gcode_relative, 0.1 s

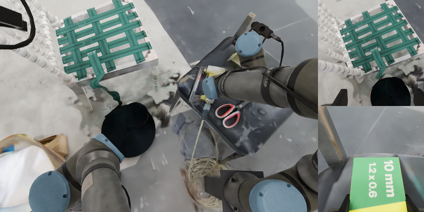R 605 -376 41, 49 -41 -77, -64 -77 0, 68. L 370 367 432, 48 1 -88, 0 -100 -1, 88. Camera 76 3 759, 33 3 -95, 4 -100 -2

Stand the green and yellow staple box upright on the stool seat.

T1 G91 G1 X-0.1 Y1.5 Z4.9 A0.0 B0.0 C0.0 S27.5
